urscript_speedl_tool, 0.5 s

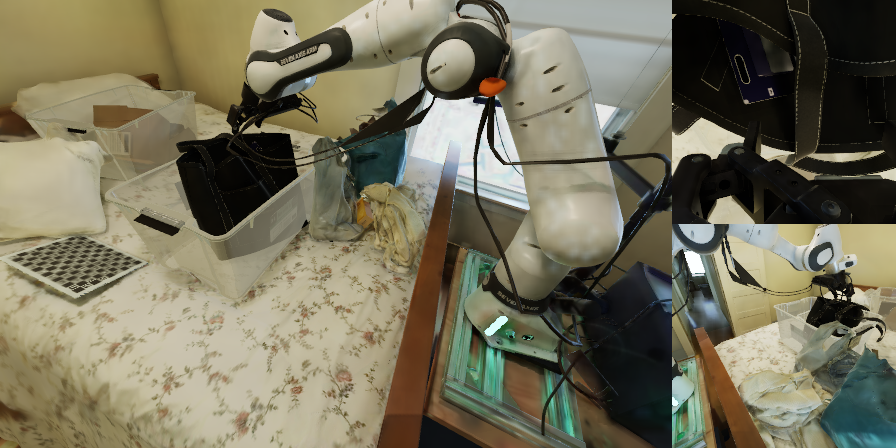R -263 335 872, -38 88 26, -56 0 -83, 88. Camera 669, 4 62 78, 100 -6 0

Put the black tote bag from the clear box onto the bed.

speedl(in_tool([-0.005, 0.008, 0.078, -0.02, 0.00, -0.05]), a=5)
rq_move(101)
